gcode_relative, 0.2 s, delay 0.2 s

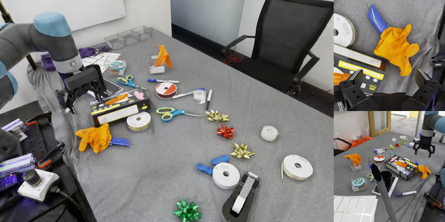R 335 -104 154, 0 0 -100, -99 -15 0, 85. Camera 269 -722 614, 40 62 -68, 81 -58 -5

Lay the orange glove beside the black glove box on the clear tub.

G91 G1 X-2.6 Y-0.3 Z-3.3 A-0.1 B-0.1 C-0.7 S85.0
